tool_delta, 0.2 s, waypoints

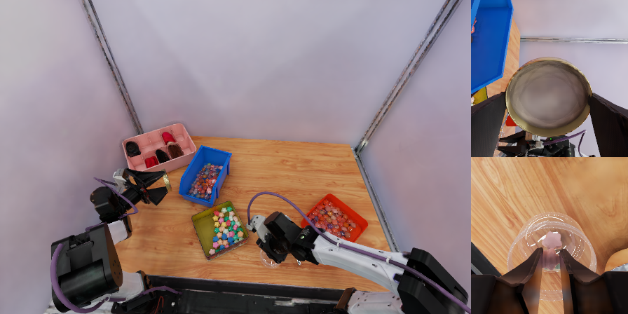R 137 805 255, -37 89 26, 57 0 82, 20. L -241 636 440, 59 1 81, -1 -100 2, 85. Camera 849, 1 75 66, 100 -2 0

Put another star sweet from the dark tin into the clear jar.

R501501498500501500480 L500500500500500500487
